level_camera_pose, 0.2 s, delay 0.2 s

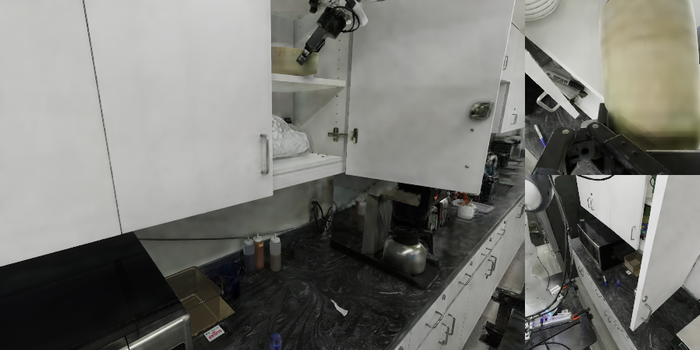R 120 -150 843, -63 77 13, 20 0 98, 78. Camera 685, -1 23 97, 100 2 0
R530463461437577513520500598078

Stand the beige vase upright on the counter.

R531461460437576514521500598038
